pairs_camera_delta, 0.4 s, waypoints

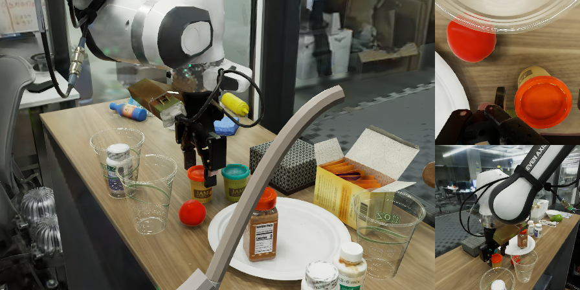R -31 54 890, 0 91 42, -50 -36 78, 67. Camera 472, 0 -91 -42

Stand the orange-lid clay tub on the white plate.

position x=+2 y=-1 z=+2 rotation rx=+0.5 ry=+0.6 rz=+0.2 grip=-1
